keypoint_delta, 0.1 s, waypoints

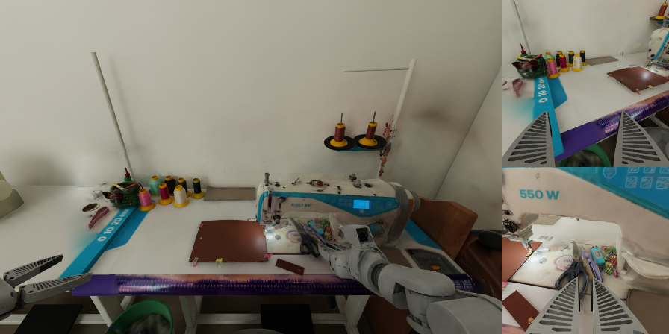R 241 529 470, -15 56 82, 98 1 17, 21. L -466 473 351, 37 47 80, 91 0 -41, 119. Base. Camera 582, 0 45 89, 100 0 0

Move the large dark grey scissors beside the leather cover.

R494502502495499501504499502 L501500500498501501497500500 B500500500
